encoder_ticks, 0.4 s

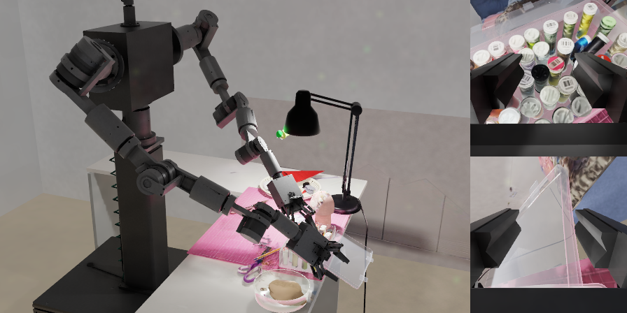R joints 140 -81 -79 -18 53 37 9, 744 -217 29, 57 45 -69, -38 -60 -70, 52. L joints 35 112 -25 -25 -6 33 -57, 618 -107 74, 60 -39 -70, -55 -83 0, 50. Camera 931 -1680 922, -32 88 -34, 94 34 0
3638,1130,1151,1847,2648,2470,2149,52,2443,3324,1762,1769,1979,2419,1399,50

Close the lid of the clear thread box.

3639,1130,1151,1848,2648,2470,2149,52,2436,3333,1759,1786,1967,2423,1400,50
